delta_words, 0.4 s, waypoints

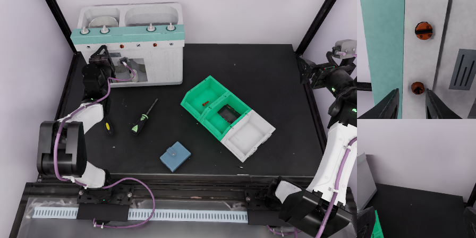R 395 551 495, -22 19 96, 97 1 22, 86. L -276 676 648, -6 -1 100, 5 100 1, 25. Camera 955, -1 88 47, 100 1 0

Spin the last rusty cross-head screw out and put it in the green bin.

R right 0 tipaway 0 open 1 L left 4 down 6 away 12 tipnear 1 open 1
